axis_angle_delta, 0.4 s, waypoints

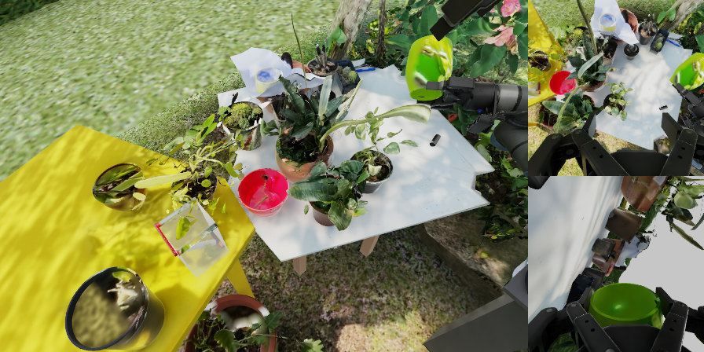R 519 132 102, 74 67 0, -30 34 89, 83. L 378 375 426, 47 0 -88, 1 -100 0, 88. Camera 153 822 659, 56 -25 -79, -54 -84 -11

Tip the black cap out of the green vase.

right position: 2.3 -0.9 1.9; rotation: 0.80 0.60 -0.05 19.1; gripper: 5.5
